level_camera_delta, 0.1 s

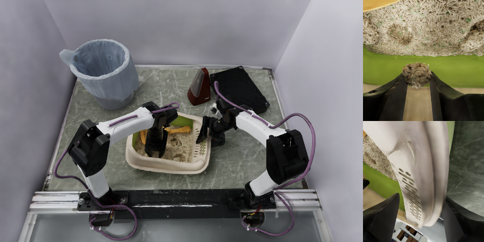R 119 860 408, -53 85 3, 85 53 -8, 60. L -91 859 345, -3 99 -10, 99 2 -11, 34. Camera 946, 2 86 52, 100 -2 0

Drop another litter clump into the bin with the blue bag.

R500500500500500500460 L499491502500500499466
